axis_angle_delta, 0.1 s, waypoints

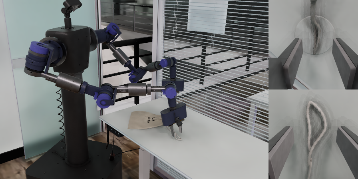R 689 -81 42, 14 15 -98, -67 -71 -21, 46. L 560 374 47, 4 0 -100, -96 -29 -4, 34. Camera 977 -1620 878, -32 88 -34, 94 34 0

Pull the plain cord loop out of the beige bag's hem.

right position: -0.4 -0.2 1.5; rotation: -0.28 0.47 0.84 0.5; gripper: 4.6
left position: 0.0 -0.1 1.4; rotation: -0.48 -0.68 0.56 0.5; gripper: 3.4
